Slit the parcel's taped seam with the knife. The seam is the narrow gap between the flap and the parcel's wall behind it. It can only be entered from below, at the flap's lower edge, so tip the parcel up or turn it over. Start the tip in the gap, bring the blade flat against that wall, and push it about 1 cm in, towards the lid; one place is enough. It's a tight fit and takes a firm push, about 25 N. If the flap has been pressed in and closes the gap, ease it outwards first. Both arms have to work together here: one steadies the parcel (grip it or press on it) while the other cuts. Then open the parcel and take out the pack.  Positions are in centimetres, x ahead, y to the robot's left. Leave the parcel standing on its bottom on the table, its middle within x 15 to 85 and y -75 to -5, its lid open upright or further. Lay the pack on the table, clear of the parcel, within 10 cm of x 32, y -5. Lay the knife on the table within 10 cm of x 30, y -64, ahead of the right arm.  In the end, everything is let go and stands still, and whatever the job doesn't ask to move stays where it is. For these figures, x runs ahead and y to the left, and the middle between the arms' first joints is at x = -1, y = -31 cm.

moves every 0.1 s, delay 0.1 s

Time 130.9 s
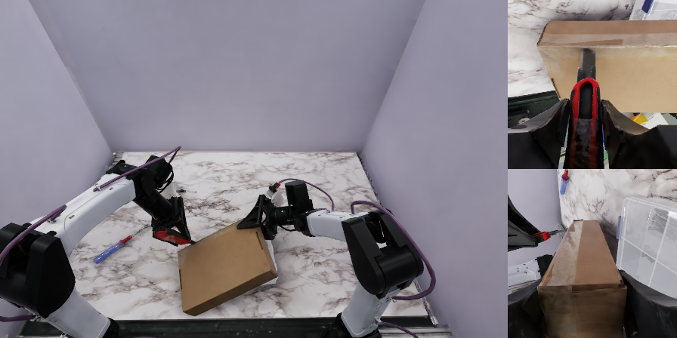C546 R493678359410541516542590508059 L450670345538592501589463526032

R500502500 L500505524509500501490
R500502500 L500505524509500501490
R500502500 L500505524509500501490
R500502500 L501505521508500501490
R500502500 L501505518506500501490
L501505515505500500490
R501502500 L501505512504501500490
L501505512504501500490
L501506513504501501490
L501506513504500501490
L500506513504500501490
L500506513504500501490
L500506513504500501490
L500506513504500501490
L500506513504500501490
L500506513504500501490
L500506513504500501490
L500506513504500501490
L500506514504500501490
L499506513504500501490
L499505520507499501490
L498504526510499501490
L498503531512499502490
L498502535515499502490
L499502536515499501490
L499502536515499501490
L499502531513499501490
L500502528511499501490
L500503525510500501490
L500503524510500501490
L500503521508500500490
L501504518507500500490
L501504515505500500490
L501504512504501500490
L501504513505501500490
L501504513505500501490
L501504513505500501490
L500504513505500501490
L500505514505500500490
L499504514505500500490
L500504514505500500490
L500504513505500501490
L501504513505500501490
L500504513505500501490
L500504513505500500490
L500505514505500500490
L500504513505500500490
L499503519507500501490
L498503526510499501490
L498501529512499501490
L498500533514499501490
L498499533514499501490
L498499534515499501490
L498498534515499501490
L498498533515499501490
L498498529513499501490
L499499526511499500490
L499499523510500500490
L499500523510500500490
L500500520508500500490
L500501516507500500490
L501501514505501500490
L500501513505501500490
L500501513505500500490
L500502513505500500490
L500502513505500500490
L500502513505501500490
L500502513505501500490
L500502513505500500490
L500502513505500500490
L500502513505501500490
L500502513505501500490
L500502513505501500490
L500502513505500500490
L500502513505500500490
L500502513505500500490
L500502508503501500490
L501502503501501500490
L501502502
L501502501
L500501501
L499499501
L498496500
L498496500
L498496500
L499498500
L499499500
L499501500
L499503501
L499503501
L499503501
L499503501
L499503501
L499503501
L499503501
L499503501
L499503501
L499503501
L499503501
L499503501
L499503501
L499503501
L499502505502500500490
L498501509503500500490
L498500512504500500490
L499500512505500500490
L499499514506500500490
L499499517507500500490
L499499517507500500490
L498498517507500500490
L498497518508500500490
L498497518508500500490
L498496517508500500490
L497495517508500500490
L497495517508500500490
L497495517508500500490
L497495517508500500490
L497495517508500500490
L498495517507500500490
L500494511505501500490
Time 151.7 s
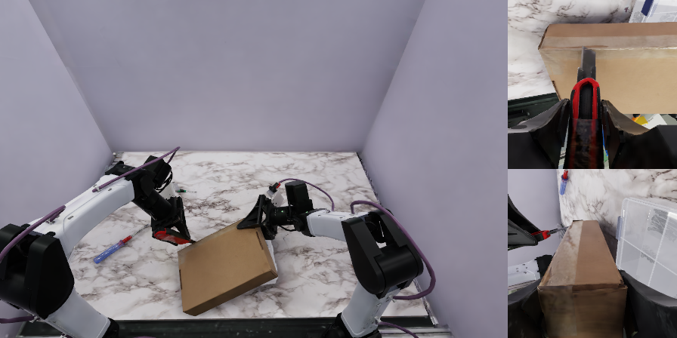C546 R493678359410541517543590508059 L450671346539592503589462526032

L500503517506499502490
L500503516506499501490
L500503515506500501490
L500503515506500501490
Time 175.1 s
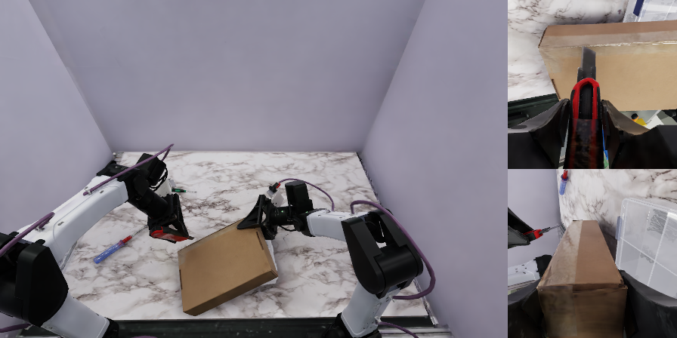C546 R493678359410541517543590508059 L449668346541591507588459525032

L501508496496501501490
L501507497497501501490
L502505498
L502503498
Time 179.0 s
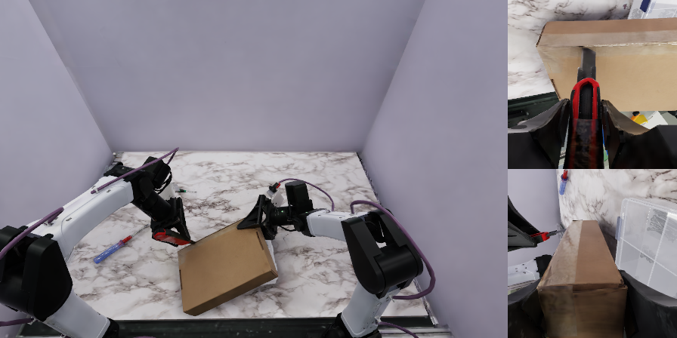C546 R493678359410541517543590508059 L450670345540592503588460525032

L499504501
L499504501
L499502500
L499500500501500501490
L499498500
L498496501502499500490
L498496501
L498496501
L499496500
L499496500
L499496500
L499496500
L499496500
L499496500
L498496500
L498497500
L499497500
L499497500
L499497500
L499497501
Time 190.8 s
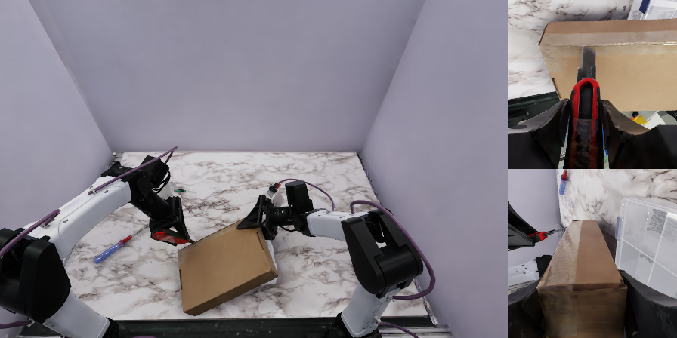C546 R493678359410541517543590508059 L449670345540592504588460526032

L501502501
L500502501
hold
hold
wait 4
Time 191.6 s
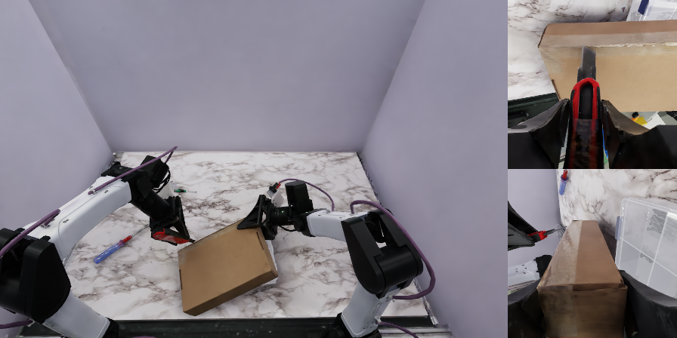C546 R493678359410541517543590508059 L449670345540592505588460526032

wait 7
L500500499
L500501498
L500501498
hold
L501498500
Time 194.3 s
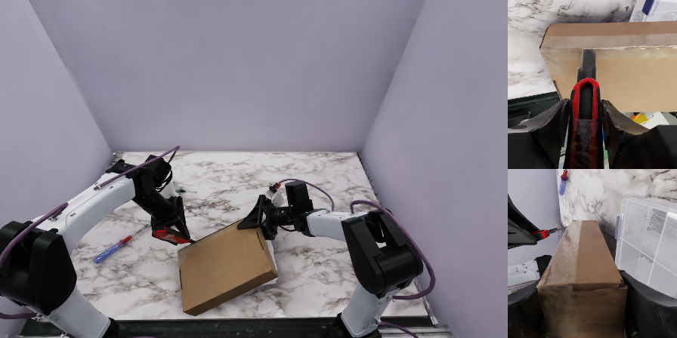C546 R493678359410541517543590507059 L449671347540592497589462526032

L497504517488508496490
L497506518492507497490
L497505516493507496490
L497501508495505497490
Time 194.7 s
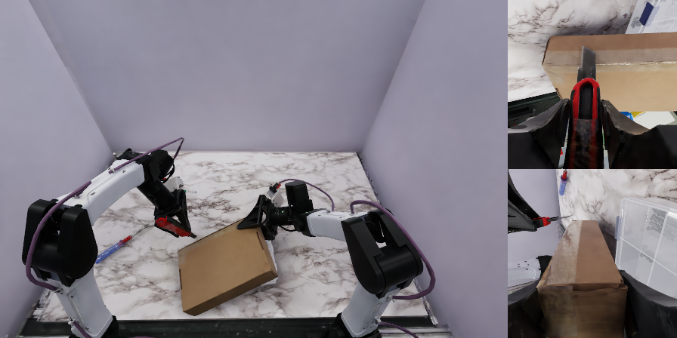C546 R493678359410541517543590507059 L449673354541591491589462524032

L498499505497504498490
L499499503498502498490
L499499503498502499490
L499499505499501499490
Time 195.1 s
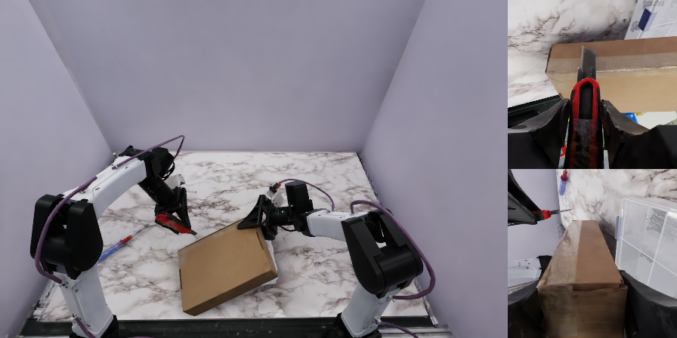C546 R493678359410541517543590507059 L448673356542590490590461521032

L498500507500501499490
L498501505
L498501504
L499501499496501499490
L500501496494501499490
L500501493493501499490
L501501491492501499490
L502500488491501499490
L502500486489501499490
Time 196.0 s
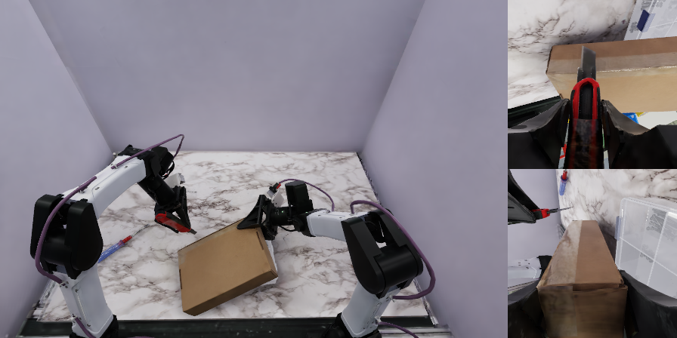C546 R493678359410541517543590507059 L448673357542590491590460520032

L502500486490501499490
L502500488490501499490
L502501490492501498490
L502501492492501498490
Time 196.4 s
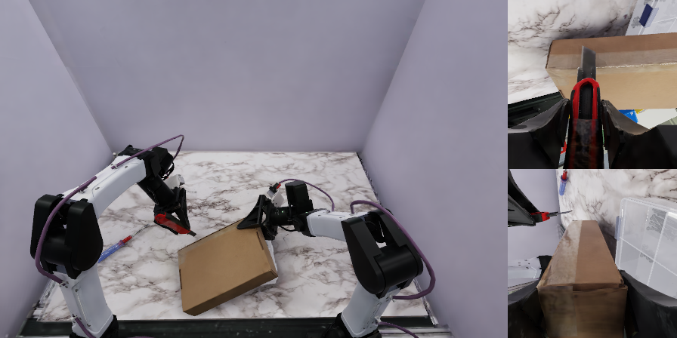C546 R493678359410541517543590507059 L448672355542590488590461521032

L502501492493501499490
L502501492493501499490
L501501494494501499490
L500499497496501499490
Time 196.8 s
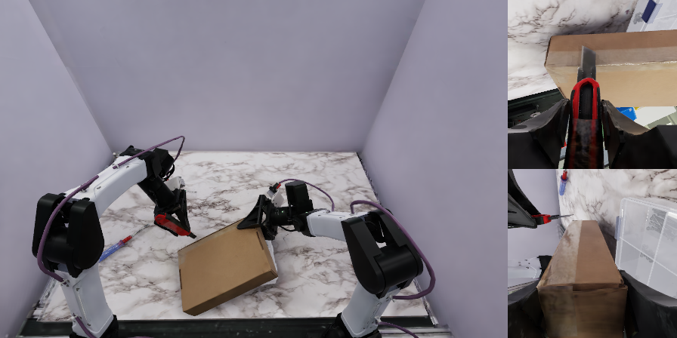C546 R493678359410541517543590507059 L448673354542589484589461523032

L500498499
L501497500
hold
hold
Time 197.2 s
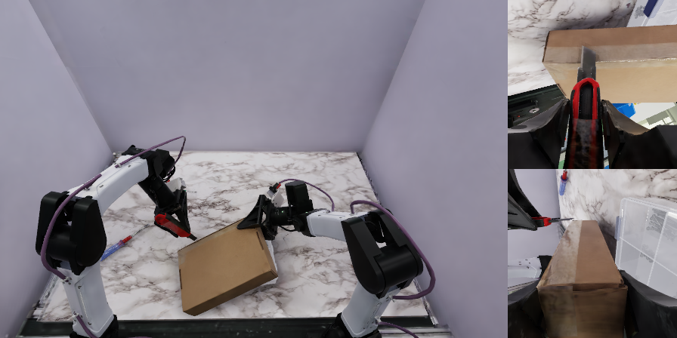C546 R493678359410541517543590507059 L448673353543588481589461523032

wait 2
L499497500501499500490
L498494498501498501490
L498491497501497501490
L498488496501496501490
L499487491506495502490
L500487488510494503490
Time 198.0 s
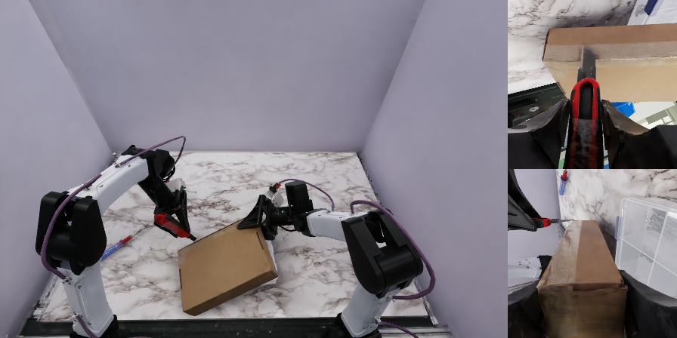C546 R493678359410541517543590507059 L448672353543588481589462524032

L501488485513493503490
L500492488513493504490
L501499494511494505490
L501504497510494505490
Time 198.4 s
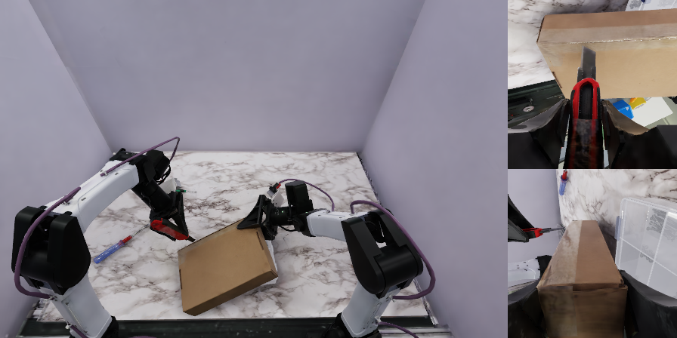C546 R493678359410541517543590507059 L449667347543590491588460524032

L500506501508495504490
L500505499508495504490
L500503499509495504490
L500503499508495504490
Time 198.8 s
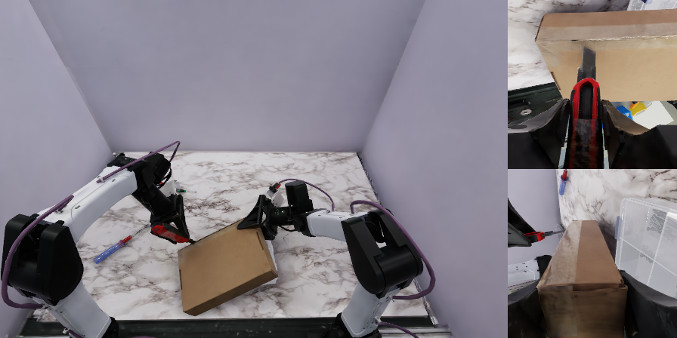C546 R493678359410541517543590508059 L450669345542591495589461525032

L499502501507496503490
L498502505506496503490
L497503505505496503490
L497503504504497503490
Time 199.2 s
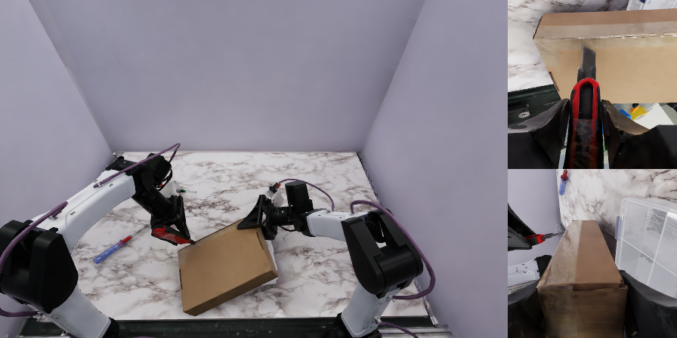C546 R493678359410541517543590508059 L450668345541591497589461525032

L497503503504497503490
L497502502504498502490
L498501502503499501490
L499500502
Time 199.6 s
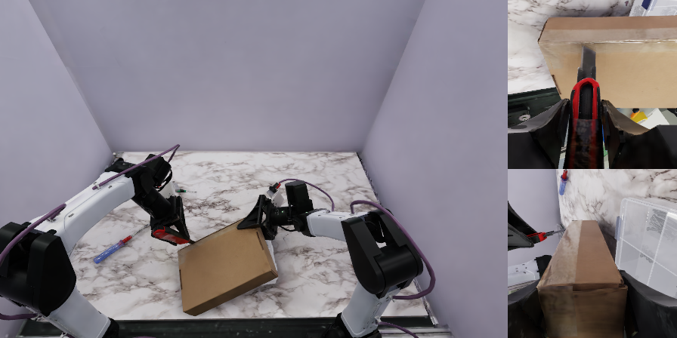C546 R493678359410541517543590508059 L450669345539592500589462526032

hold
hold
hold
hold
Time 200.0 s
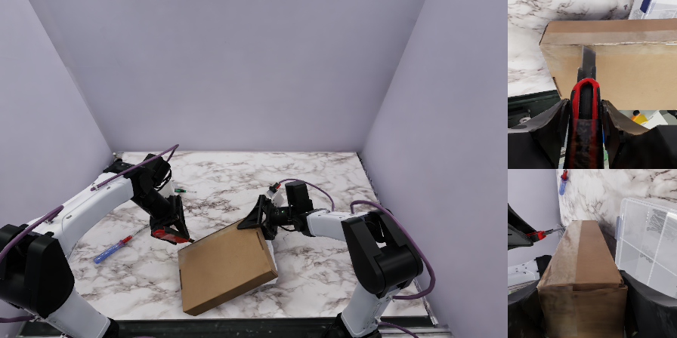C546 R493678359410541517543590508059 L449669346539592502589462526032

hold
L501502499
L501504499498500500490
L501505499
L501506500
L501506500
L501505500
L501504500
L501504500
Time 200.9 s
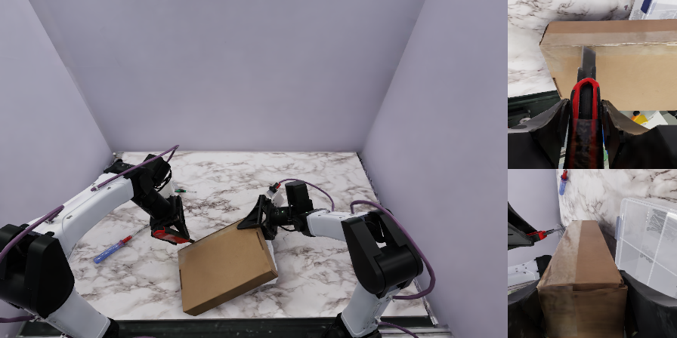C546 R493678359410541517543590508059 L449669346539592502589462526032

L501504500
L501504500
L501503499
L501502499
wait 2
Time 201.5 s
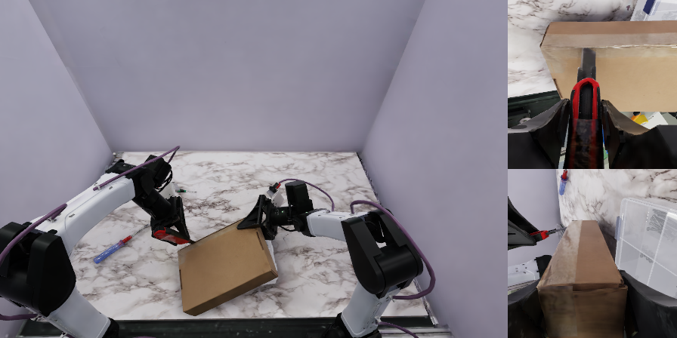C546 R493678359410541517543590508059 L449670346538592501589463526032

hold
L501502500498500500490
L500503500
L500504501
L500504501498500501490
L500504501
L500504501
L500504501
L500504501
L500504501
L500504501
L500504501
L500504501
L500504501
L500504501
L500503501
L500503501
L500504501
L500505502499501500490
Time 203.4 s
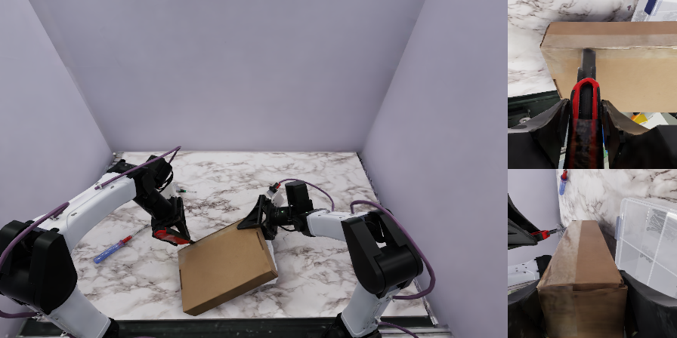C546 R493678359410541517543590508059 L450671346538592500589463527032

L500507502
L500508504498502499490
L500509507496503499490
L499509509494504498490
L499509511493506498490
L499509512493507498490
L499510513494507498490
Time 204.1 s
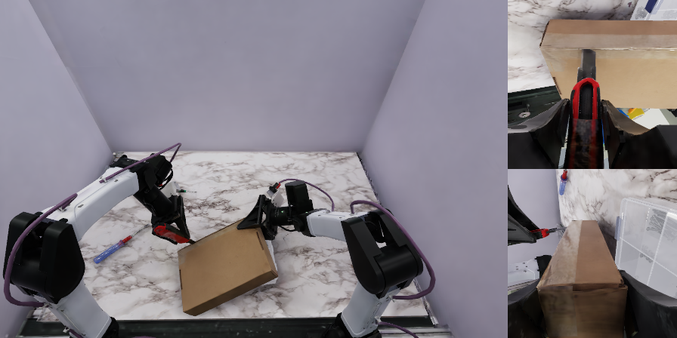C546 R493678359410541517543590508059 L449671347540591493589463529032

L499510514495507497490
L499511514496507497490
L500511514497507497490
L500510513498507497490
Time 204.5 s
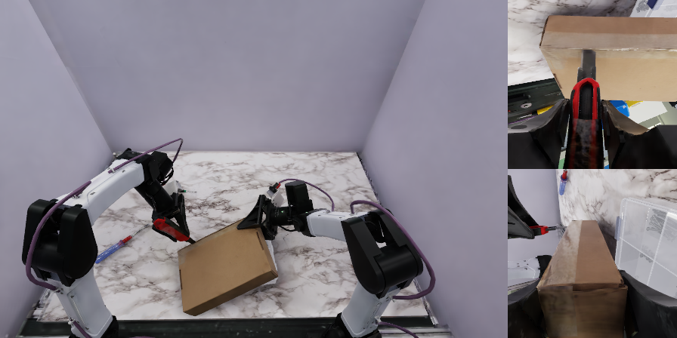C546 R493678359410541517543590508059 L449671349542589482589464529032

L500510512499506498490
L500510511500506498490
L501510510502505498490
L501509510503504499490
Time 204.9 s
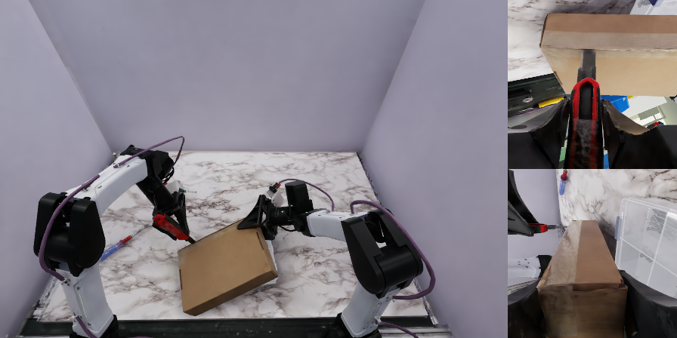C546 R493678359410541517543590508059 L448671350543587476589464529032

L501509509504504499490
L501509509504503499490
L501509509504503499490
L501509509504503499490
L501509509504503499490
L501509509504503499490
L501509509504503499490
L501509509504503499490
L501509509504503499490
L501509509504503499490
L501509509504503499490
L502520520508504500490
L503530531512505502490
L505541541517505503490
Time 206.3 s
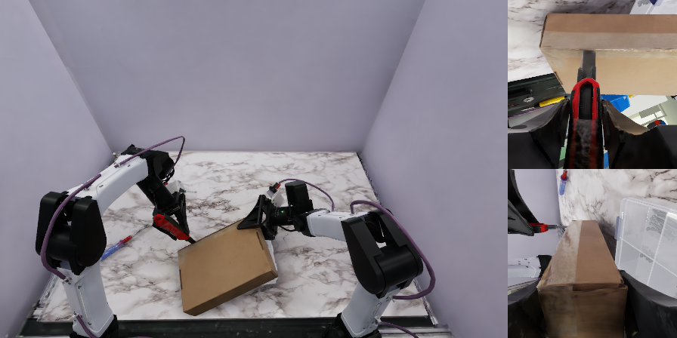C546 R493678359410541517543590508059 L448671350544587476589463528032

L505540541517505503490
L506550551521506503490
L504547552522505504490
L501537550524505504490
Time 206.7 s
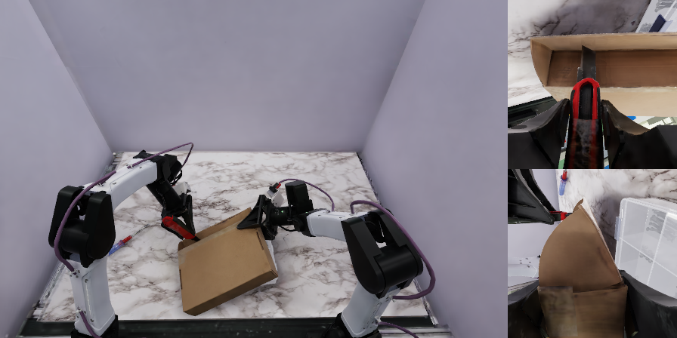C546 R493678359410541517543590508059 L451684358541589482590463522032

L499524540520504503490
L500524539520504503490
L500523539520504503490
L500523539520504503490
L500523539520504503490
L498507522513503501490
L496491505506501500490
L494475488500500498490
L492459472493499497490
L492461473494499497490
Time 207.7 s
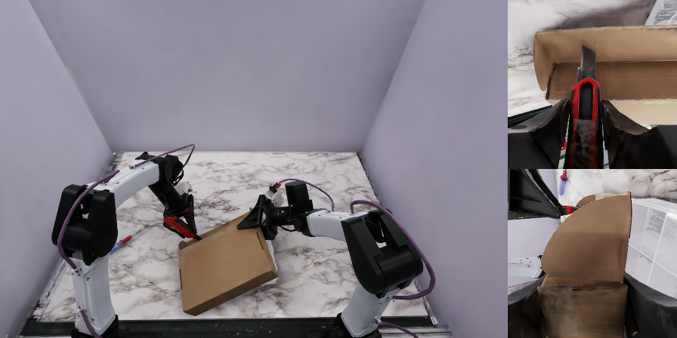C546 R493678359410541517543590508059 L451684358541589481590463522032

L495463476495500497490
L496470485499500497490
L497477491
L497479494501500497490
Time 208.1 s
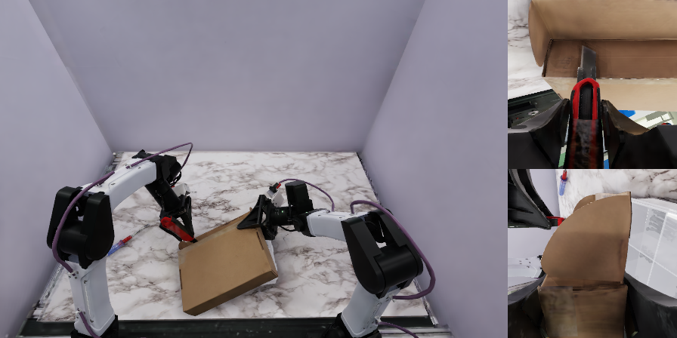C546 R493678359410541517543590508059 L450679353541588476590464525032

L497479495502500497490
L497481496502500497490
L498485498503501498490
L500492500
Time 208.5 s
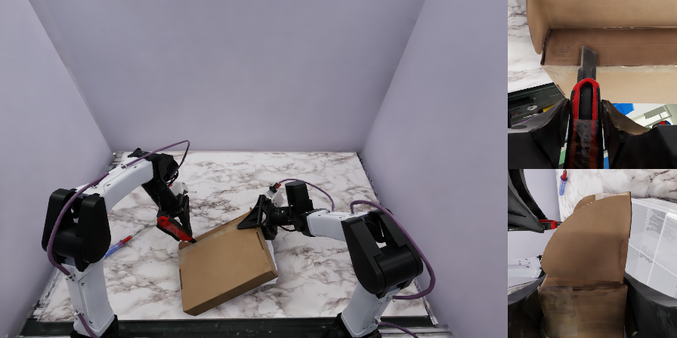C546 R493678359410541517543590508059 L449674351543587477589462525032

L501498501
L501502501
L501503501
L501503502
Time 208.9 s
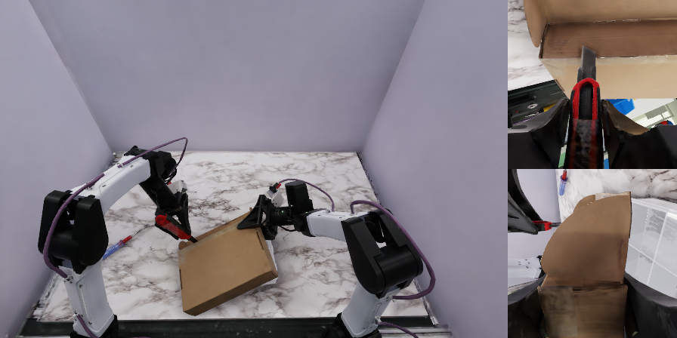C546 R493678359410541517543590508059 L449673351544587478589461524032

L501503502
L501503501
L501503501
L500503501
L500503501
L500503501
L495489498504496501490
L490476495510493503490
L490475495510493503490
L482468492514492504490
L475468492514491506490
L471473491512490507490
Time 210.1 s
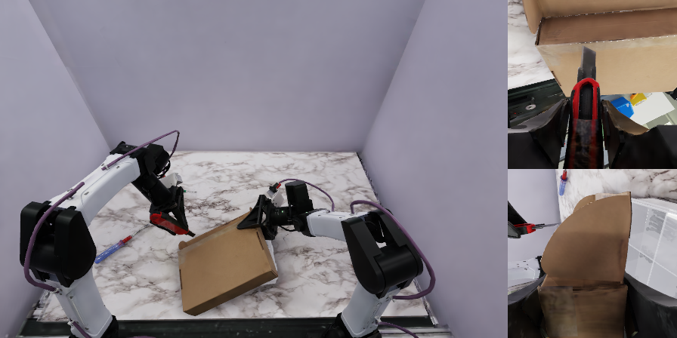C546 R493678359410541517543590508059 L447663350544589492588458522032

L468475500513496511490
L466479507513502514490
R499492500 L463480514513507518490
R499484500 L460478519515510520490
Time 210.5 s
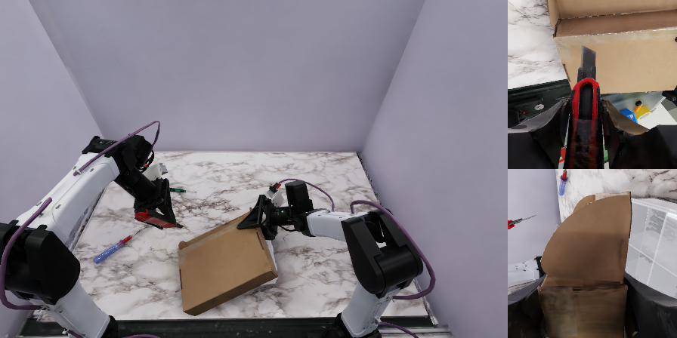C546 R493678359410541517543590508059 L441655351539592504590461519032

R498469502502501501490 L460482517512510520490
R497455503504502502490 L460488514509509520490
R496444504506502503490 L462491511507508519490
R491434507509501504490 L459491513508505518490
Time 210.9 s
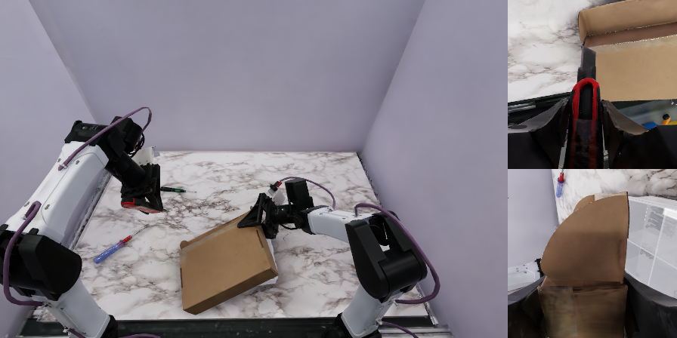C546 R494675359414547520549587505059 L431646356525596516596474504032

R486425508512499506490 L456489515510504517490
R481419506514497508490 L453489517511502516490
R481427499512494511490 L464494513508502513490
R479423497514492513490 L462495514510499512490
